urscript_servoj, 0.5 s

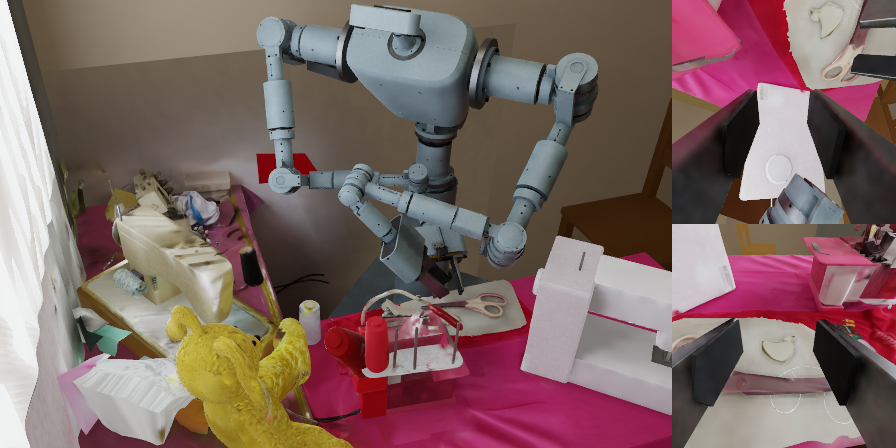R joints -18 108 -18 -85 -32 76 79, 229 214 74, 69 57 -44, 63 -77 -1, 59. L joints -12 95 -11 -84 -67 142 -18, 326 226 164, -21 68 -71, -95 -30 0, 39. Camera 1469 558 1132, -73 -39 -56, -47 88 0
servoj([-0.3222, 1.8937, -0.3120, -1.4793, -0.5533, 1.3230, 1.3847]) # right
rq_move(84) # right
servoj([-0.2101, 1.6649, -0.1842, -1.4706, -1.1769, 2.4846, -0.3177]) # left
rq_move(143) # left

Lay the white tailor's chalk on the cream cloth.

halt
